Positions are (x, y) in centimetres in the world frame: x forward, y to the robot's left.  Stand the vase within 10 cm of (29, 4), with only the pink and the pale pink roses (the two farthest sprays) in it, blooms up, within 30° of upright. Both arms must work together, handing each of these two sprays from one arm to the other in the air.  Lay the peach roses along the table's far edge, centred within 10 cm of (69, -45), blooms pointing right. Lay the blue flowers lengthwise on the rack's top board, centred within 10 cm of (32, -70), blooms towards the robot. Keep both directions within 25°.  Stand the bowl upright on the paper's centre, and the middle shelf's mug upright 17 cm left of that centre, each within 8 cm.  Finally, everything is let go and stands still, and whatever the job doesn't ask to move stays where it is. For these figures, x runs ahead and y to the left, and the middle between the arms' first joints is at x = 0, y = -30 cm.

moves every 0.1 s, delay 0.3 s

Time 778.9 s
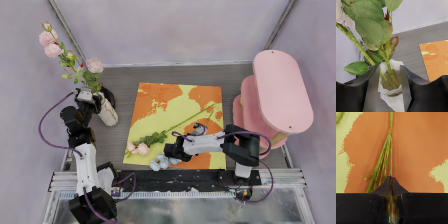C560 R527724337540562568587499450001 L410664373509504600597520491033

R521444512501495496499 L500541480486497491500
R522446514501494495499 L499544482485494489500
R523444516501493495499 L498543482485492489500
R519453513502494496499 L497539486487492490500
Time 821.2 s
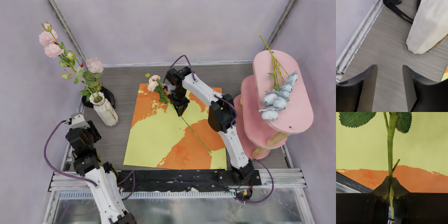C560 R505714371482597486584523550003 L398692341461544581590500544040

R481496529504533509497
R481494530505533510497
R481489533507533510497
R480482537509533512497
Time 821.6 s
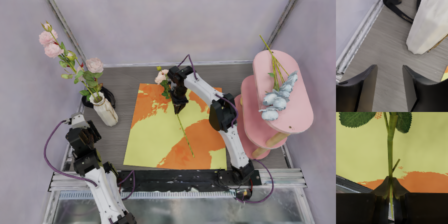C560 R501715376476597491594526524003 L398692341461544581590500544040

R480474542512533513497
R481471544513534513497
R482471547513534513497
R484473549514534512497
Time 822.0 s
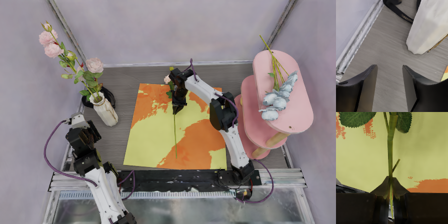C560 R499720379473596495596527496003 L398692341461544581590500544040

R487474553515534511497
R490474556516534511497
R491471560517534511497
R493469563518534511497
